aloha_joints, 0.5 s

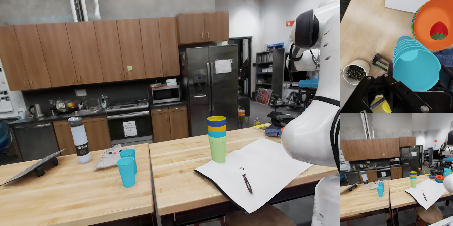R joints -45 20 -6 -95 3 117 11, 431 -501 196, 0 0 -100, 89 45 0, 74. Camera -222 447 479, 94 -24 -24, -27 -96 -10
[-0.779, 0.349, -0.098, -1.663, 0.058, 2.035, 0.198, 0.84]

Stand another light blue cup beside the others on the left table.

[-0.780, 0.310, -0.105, -1.475, 0.051, 1.803, 0.202, 0.38]
